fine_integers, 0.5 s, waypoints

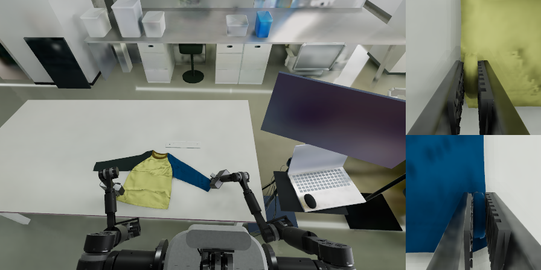R 597 4 24, 33 49 -81, 83 -56 -1, 9. L 468 660 21, 0 1 -100, -24 -97 -1, 10. Camera -71 23 1336, 64 4 -77, 4 -100 -1
59740,449,2404,-24192,-12807,-7807,884,46798,66024,2136,-31125,3719,-33,959

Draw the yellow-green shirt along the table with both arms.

58918,3582,2540,-24159,-12823,-7878,0,46804,69327,2197,-31082,3972,-62,0
